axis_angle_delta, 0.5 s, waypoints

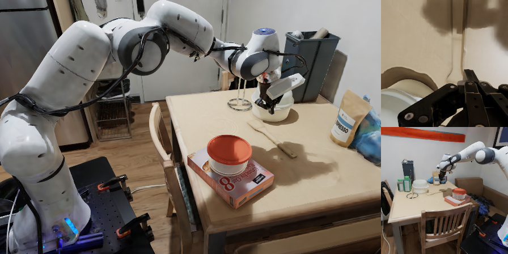R 821 -45 164, 31 -4 -95, -94 14 -31, 0. Camera 70 -615 688, 44 70 -56, 85 -53 0

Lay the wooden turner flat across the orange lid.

position: 6.9 1.4 -5.0; rotation: -0.21 -0.97 0.15 5.9; gripper: 0.0
